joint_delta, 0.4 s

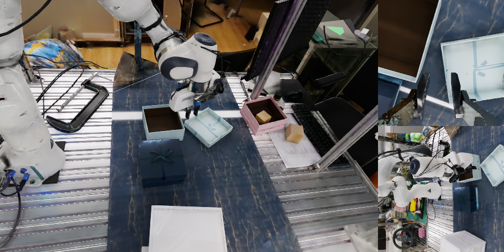R joints 29 14 -17 -130 9 146 -66, 537 111 115, 3 2 -100, 90 43 3, 28. Camera 317 -508 773, 22 63 -74, 97 -17 15

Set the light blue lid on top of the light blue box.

R452571524548510507385501
